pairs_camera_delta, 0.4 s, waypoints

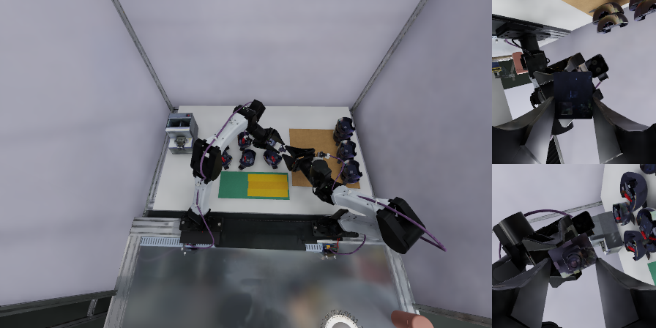R 182 -55 883, -39 -72 57, -9 64 76, 51. L 146 -75 889, 71 52 48, 51 -84 16, 40. Camera 966, -3 -47 -88

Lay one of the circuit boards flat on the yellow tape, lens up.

R: position x=+1 y=+0 z=+0 rotation rx=+0.1 ry=+0.2 rz=+0.4 grip=-40 | L: grip=-11
